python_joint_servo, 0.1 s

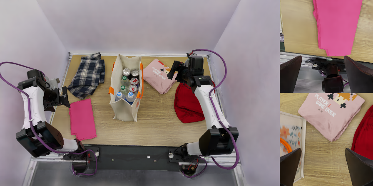R joints 5 85 78 -34 -8 19, 403 -232 233, 73 21 -65, -3 -94 -34, 84. L joints 28 84 78 -75 7 11, 225 409 171, 19 -3 -98, 26 -96 8, 84. Camera -97 -34 957, 47 1 -88, 2 -100 0
right.servo_j([0.080, 1.480, 1.360, -0.589, -0.143, 0.330])
right.gripper.move(0.084)
left.servo_j([0.481, 1.471, 1.365, -1.303, 0.115, 0.200])
left.gripper.move(0.084)

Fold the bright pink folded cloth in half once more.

left.servo_j([0.473, 1.451, 1.383, -1.300, 0.072, 0.166])
